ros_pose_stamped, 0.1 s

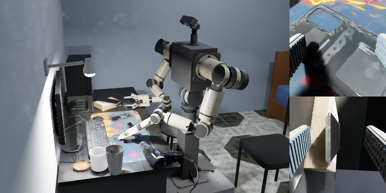R 365 -335 69, 89 -44 -10, 8 -7 99, 52. L 511 98 15, 40 -69 -61, -86 -50 0, 66. Camera 948 1674 871, -32 -88 -34, -94 34 0
right_pose: {position: {x: 0.3647, y: -0.3350, z: 0.0688}, orientation: {x: 0.635, y: 0.384, z: 0.364, w: 0.563}}
right_gripper: {position: 0.0522}
left_pose: {position: {x: 0.5113, y: 0.0977, z: 0.0154}, orientation: {x: 0.777, y: -0.447, z: 0.384, w: 0.221}}
left_gripper: {position: 0.0660}

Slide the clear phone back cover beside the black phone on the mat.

right_pose: {position: {x: 0.3646, y: -0.3351, z: 0.0689}, orientation: {x: 0.634, y: 0.384, z: 0.364, w: 0.564}}
right_gripper: {position: 0.0530}
left_pose: {position: {x: 0.5053, y: 0.0848, z: 0.0154}, orientation: {x: 0.777, y: -0.447, z: 0.383, w: 0.223}}
left_gripper: {position: 0.0641}
